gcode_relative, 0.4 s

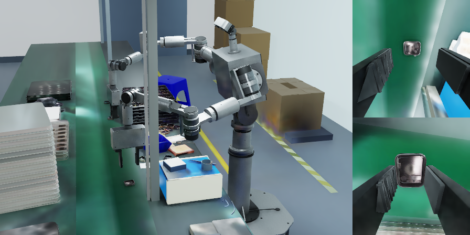R 701 -274 97, 1 0 -100, -14 99 0, 36. L 681 381 102, 1 0 -100, -99 -15 -1, 63. Base. Head 0 55. Camera 826 2117 931, -19 -92 -34, -98 20 0

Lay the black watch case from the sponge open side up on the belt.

T1 G91 G1 X2.3 Y-22.8 Z-73.8 A-0.4 B0.5 C-0.5 S25.8
T2 G91 G1 X-1.5 Y9.0 Z-45.2 A0.1 B0.4 C0.1 S61.9
M100 (base) 0.0 0.0 0.1
